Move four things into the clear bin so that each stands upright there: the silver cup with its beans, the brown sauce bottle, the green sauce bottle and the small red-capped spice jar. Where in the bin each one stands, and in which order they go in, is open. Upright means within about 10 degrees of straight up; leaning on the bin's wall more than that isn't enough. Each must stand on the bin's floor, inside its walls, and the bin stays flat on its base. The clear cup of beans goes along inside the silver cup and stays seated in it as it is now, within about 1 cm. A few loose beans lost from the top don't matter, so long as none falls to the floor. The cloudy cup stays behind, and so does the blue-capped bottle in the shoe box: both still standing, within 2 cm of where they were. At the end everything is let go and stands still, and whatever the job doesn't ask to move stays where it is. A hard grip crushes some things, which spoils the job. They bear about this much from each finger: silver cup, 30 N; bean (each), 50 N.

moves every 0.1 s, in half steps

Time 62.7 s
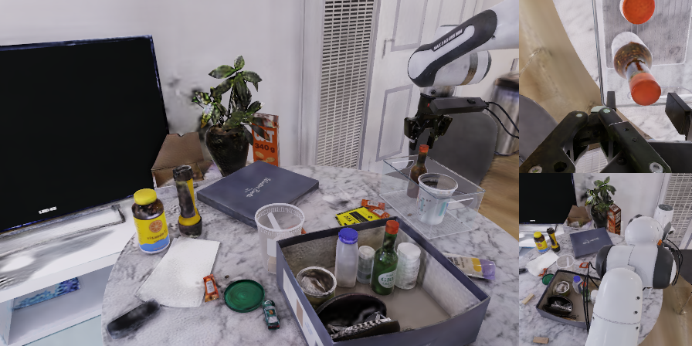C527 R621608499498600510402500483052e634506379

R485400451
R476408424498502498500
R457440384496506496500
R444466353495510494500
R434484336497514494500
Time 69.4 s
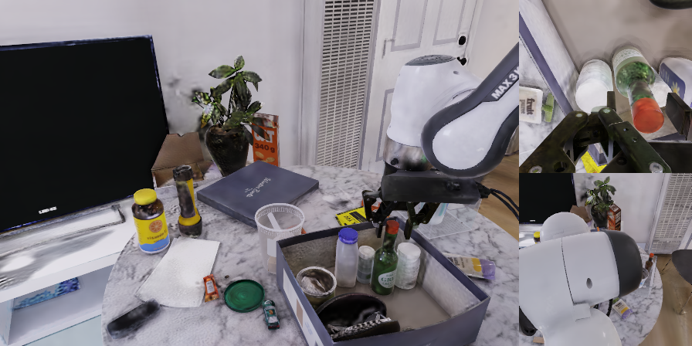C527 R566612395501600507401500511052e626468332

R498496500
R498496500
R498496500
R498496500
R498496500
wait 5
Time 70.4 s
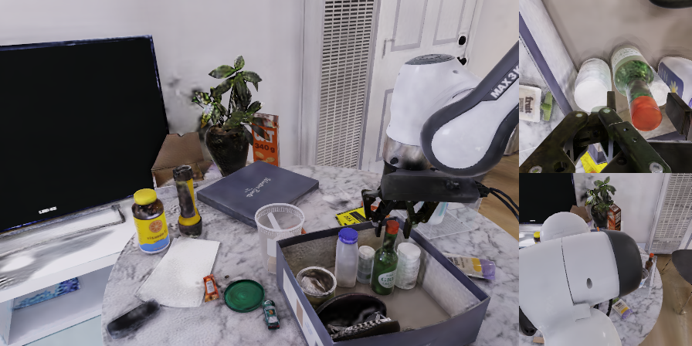C527 R566612396501600507401500510052e626468332

R502498498500500498461
R502498498500500498461
R502498498500500498464
R502500498500500498473
R502500498500500498483
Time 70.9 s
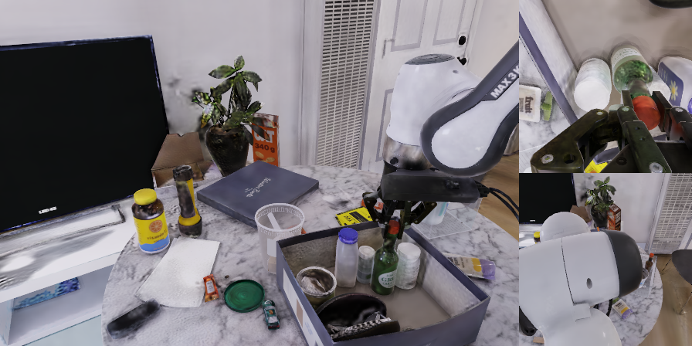C527 R565612396501600507401500510025e626468332

R502500498500500498488
R502500498500500498488
R502500498500500498488
hold
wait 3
R502484502
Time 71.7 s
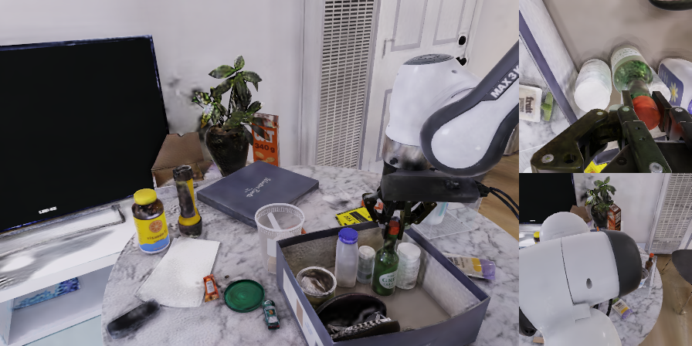C527 R566612395501600507400501509025e627468331

R502468502
R500432502
R496398504
R494372503
R494358503
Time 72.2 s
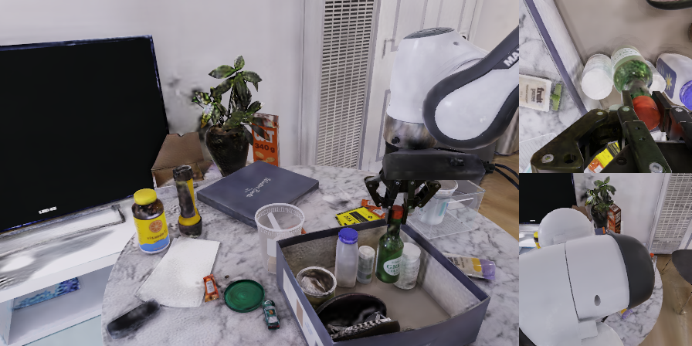C527 R566600395503600506400503509025e633465327

R498346504
R501342508
R509354531502500504490
R516370553502498504490
R532408593502492504490
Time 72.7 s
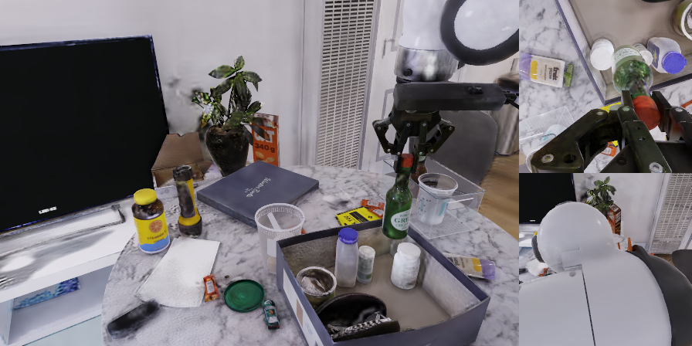C527 R568574399502600507401501511025e645461320

R544440626502486502490
R553474655500480502490
R554494671500478502490
R549508680498476502490
R544514682498474502490
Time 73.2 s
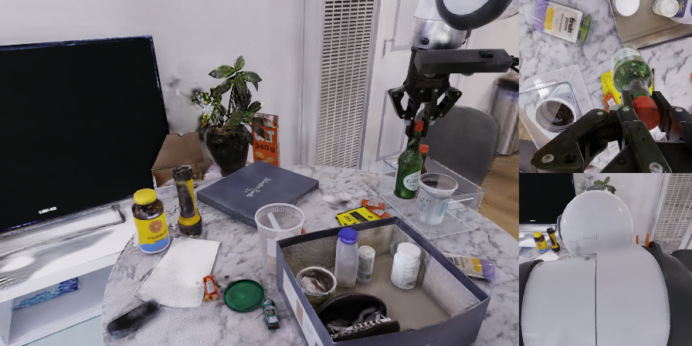C527 R582568425501600508400501501025e643462326

R540514685498474500490
R538512687498472502490
R538512689498472502490
R538512691498472502490
R541512693500474502490
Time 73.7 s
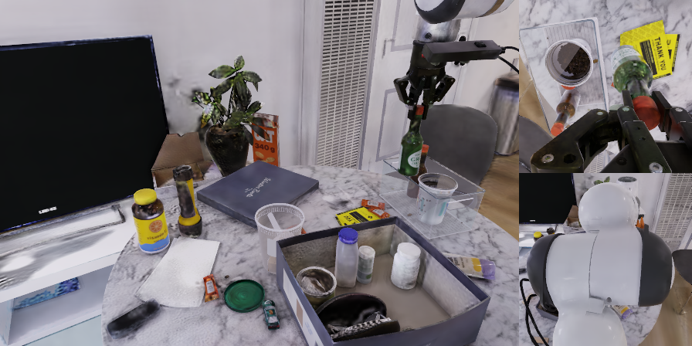C527 R593569452501600507401502488025e634469340

R541512695500474502490
R535514679500478504490
R528514664500480504490
R517516637500484504490
R506516616500486504490
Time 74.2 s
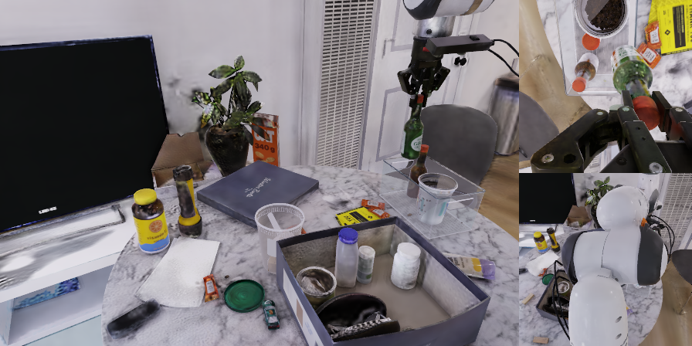C527 R604570480502600506403503477025e628483360

R498518593503490506490
R494520577503490508490
R492522559503492508490
R491522545503494508490
R490516535503494508490
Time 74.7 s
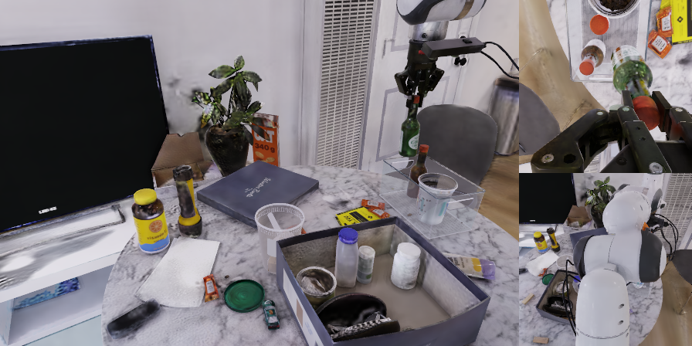C527 R606573488503600506403504475025e628491367

R489510529501496508490
R489506525501496510490
R488504523501496510490
R490504523503496510490
R490506523503496510490
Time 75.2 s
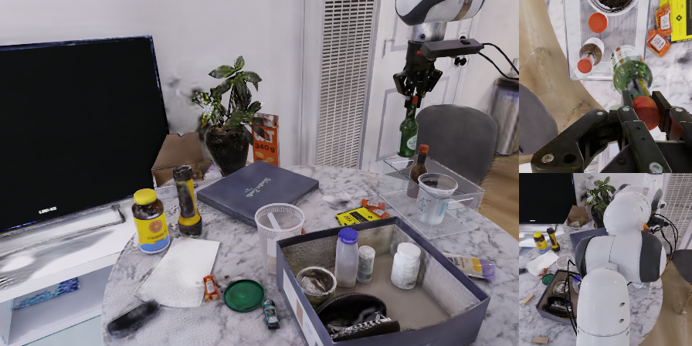C527 R605573489501600506403503474025e628493368

R494506521503496508490
R496506517
R497504512
R495500507
R496498504
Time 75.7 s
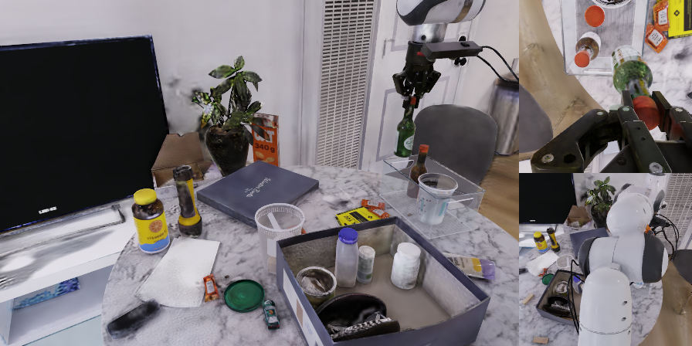C527 R604574492498600506404500473025e629495370

R496498502
hold
hold
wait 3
R502516500
R502530502
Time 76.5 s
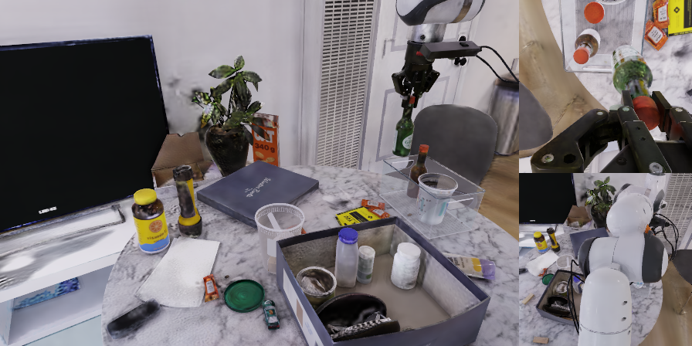C527 R604574492498600507404500473025e628495370

R502562504
R502590504
R504612500
R504622496
R503618494
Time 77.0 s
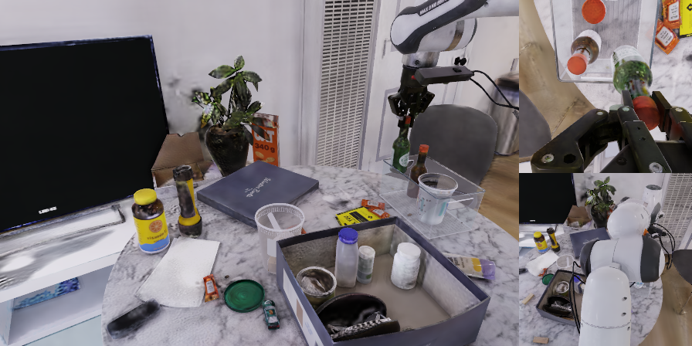C527 R604591494499600507404501473025e627500373

R503608494
R502588496
R502572498
R500552500
R500540502
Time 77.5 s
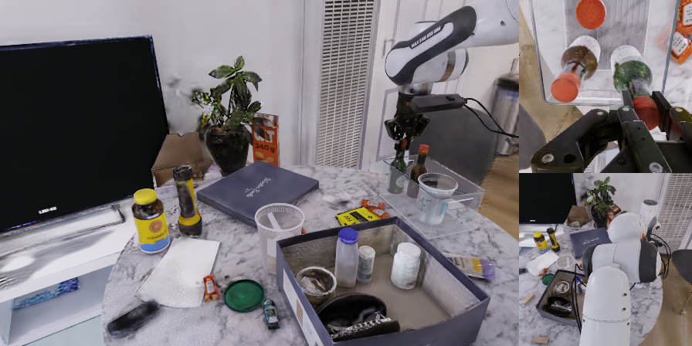C527 R604608493499600507404501473025e625506376

R500528504
R499522506
R499516506
R499514508
R499508508
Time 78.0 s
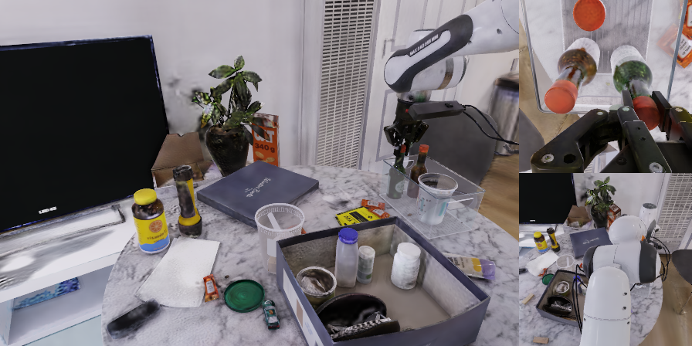C527 R604612494499600507404501474025e625508377

R499504508
R499502506500500502527
R499500506500500502527
R498500504500500502527
R498502502498500500519
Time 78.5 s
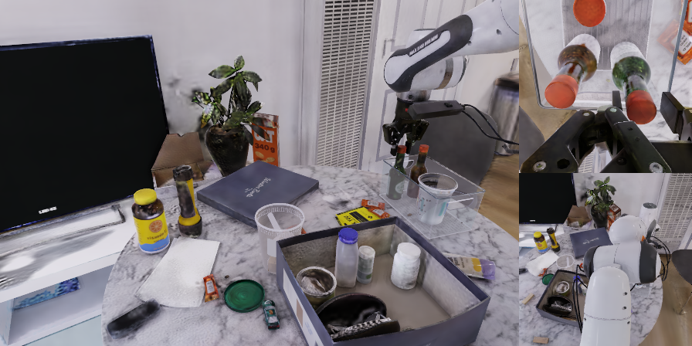C527 R604611495499600508404501474043e625509377

R500508498498500500509
R500508496
R502508496
R502506498
hold
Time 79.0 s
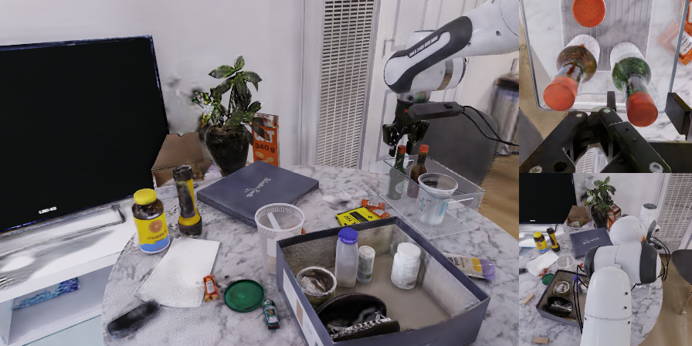C527 R604612495499600507404501474052e625509378

hold
hold
hold
hold
hold
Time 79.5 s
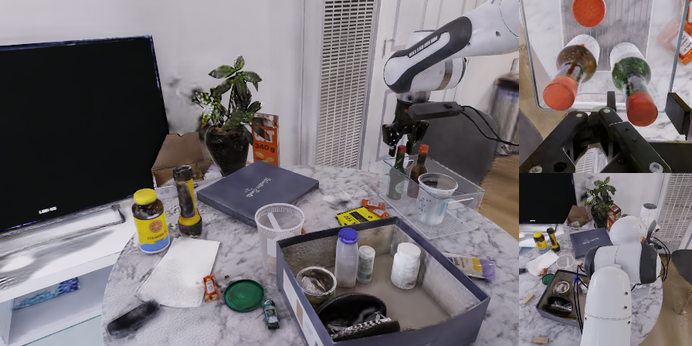C527 R604612495499600507404501474052e625509378

hold
hold
R500484498
R500468496
R501428494500500500535
R503392490500500500535
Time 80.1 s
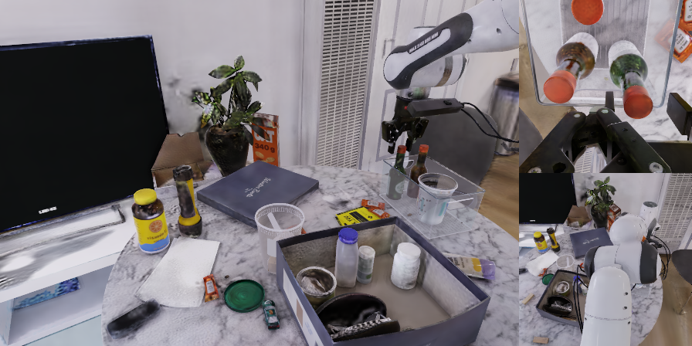C527 R603608495498600507404500473059e626508377

R506368485500500498533
R510360483500500498523
R514380482500500496514
R514404482499502494505
R514432484499502494500
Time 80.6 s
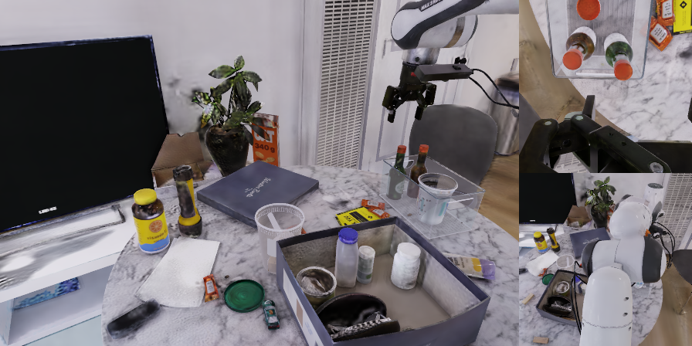C527 R603586494496600507404498473087e628500373

R513452487499502494500
R513466489499502494500
R511472491501502494500
R511480493501502492500
R511484493501502492500
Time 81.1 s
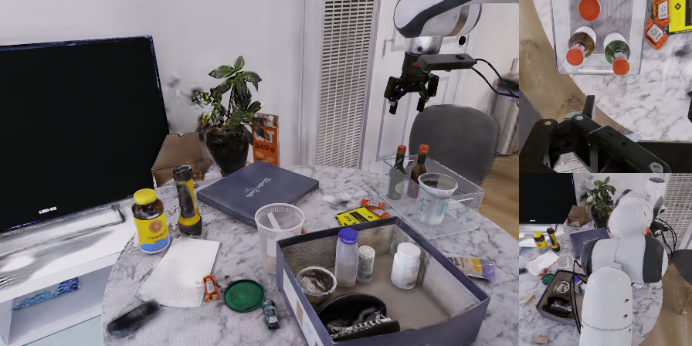C527 R603581494496600507404498472087e628498372

R511488493499502494500
R511492493499504494500
R511492493501504494500
R512492495501504494500
R509492493501504494500
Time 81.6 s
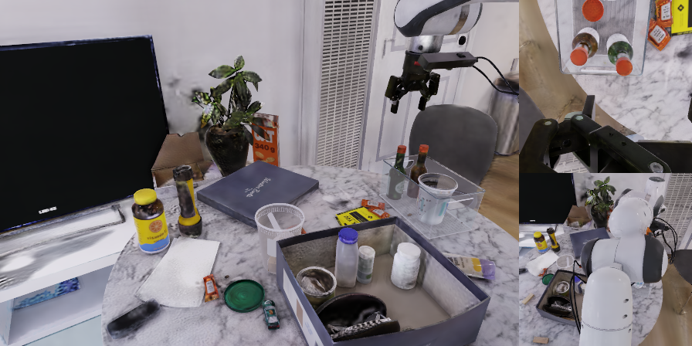C527 R604580494498600507404500472087e628497372

R503494492
R501498492
R501502492
R503504492
R504504496
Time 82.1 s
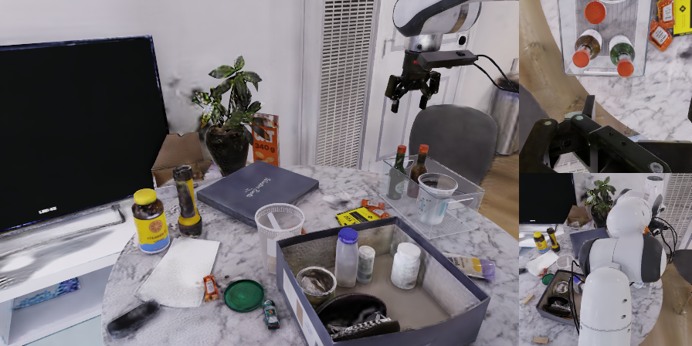C527 R604579493499600507404501474087e628497371

hold
hold
hold
hold
hold
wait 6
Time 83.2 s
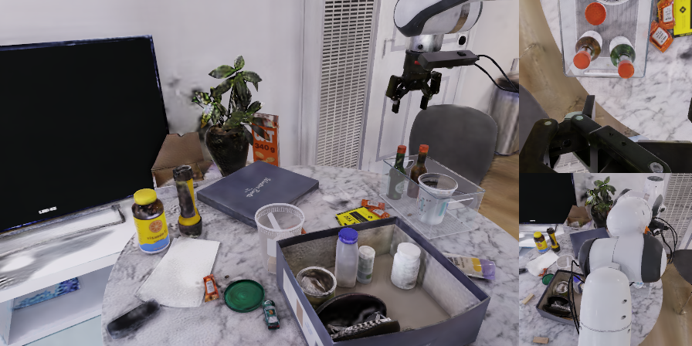C527 R605579493499600507403501474087e628496371

hold
hold
hold
hold
hold
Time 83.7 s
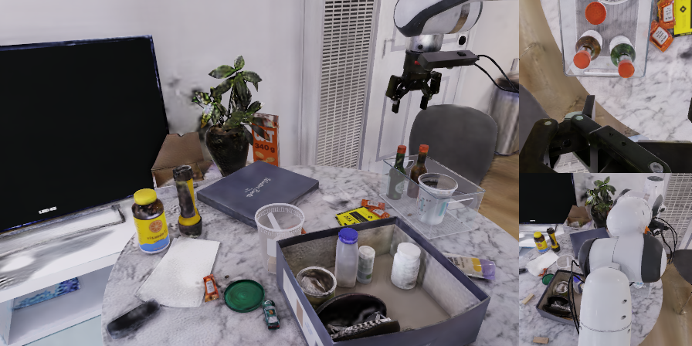C527 R605579493499600507403501474087e628496371

hold
hold
hold
hold
hold
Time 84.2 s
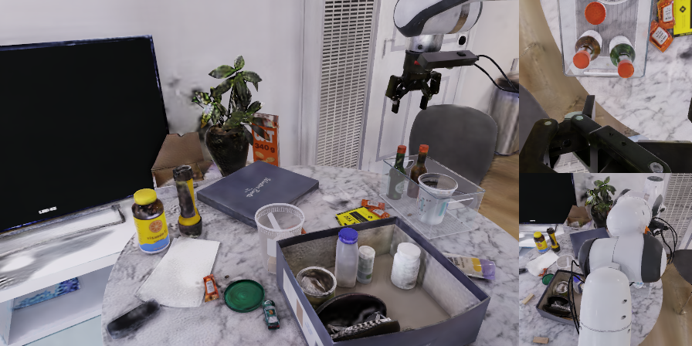C527 R604579493499600507403501474087e628496371

done
